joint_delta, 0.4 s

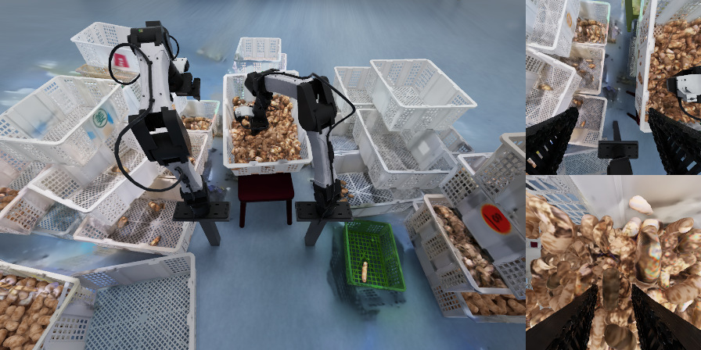R joints 34 117 102 -65 -11 -66, 340 42 425, 4 26 -96, 98 18 9, 46. L joints 13 78 100 -85 7 10, 276 275 619, 47 -2 -88, 1 -100 2, 94. Camera -404 7 1039, 62 -1 -78, 0 -100 1

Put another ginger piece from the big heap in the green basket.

R499503497496497504501
